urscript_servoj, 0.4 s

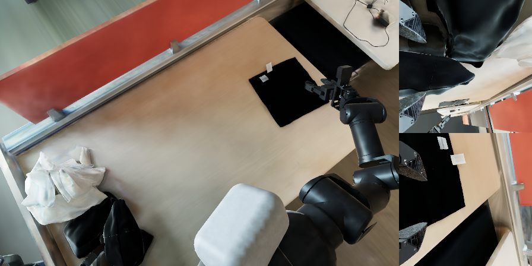R joints 20 -47 -38 -74 -45 30 15, 364 -781 119, 72 -34 -61, -43 -90 0, 71. L joints 5 61 -3 -69 60 55 -72, 317 394 95, 32 -86 -40, -10 -45 89, 82. Camera 160 47 1130, 29 -20 -94, -58 -81 0
servoj([0.3507, -0.8270, -0.6624, -1.2883, -0.7847, 0.5318, 0.2539]) # right
rq_move(60) # right
servoj([0.0953, 1.0667, -0.0440, -1.2031, 1.0477, 0.9675, -1.2530]) # left
rq_move(30) # left

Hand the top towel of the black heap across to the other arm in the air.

rq_move(57) # right
servoj([0.1901, 1.1809, 0.0238, -1.3708, 1.0324, 0.9101, -1.2559]) # left
rq_move(47) # left
